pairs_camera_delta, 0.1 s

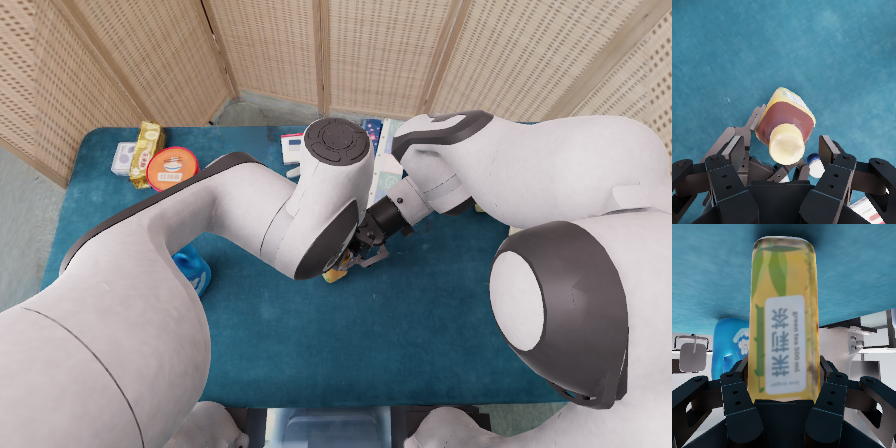R 3 61 759, -79 58 17, 52 80 -30, 55. L -1 34 679, -1 37 93, -87 -45 17, 68. Camera 849, 1 -37 -93

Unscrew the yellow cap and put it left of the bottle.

R: position x=+0 y=+0 z=+0 grip=-40 | L: position x=+1 y=-1 z=+3 rotation rx=+0.5 ry=-0.1 rz=+0.0 grip=-1
